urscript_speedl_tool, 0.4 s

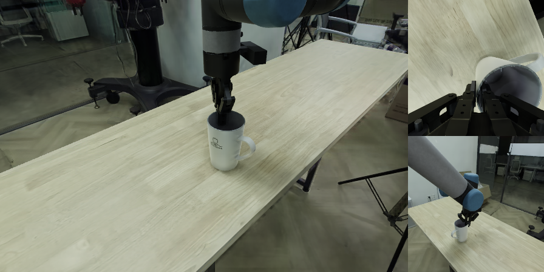R 33 293 461, 1 100 -6, 20 -6 -98, 6. Camera 408, -2 60 80, 100 3 0

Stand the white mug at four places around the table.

speedl(in_tool([-0.002, 0.000, 0.005, 0.00, 0.00, 0.00]), a=5)
rq_move(254)
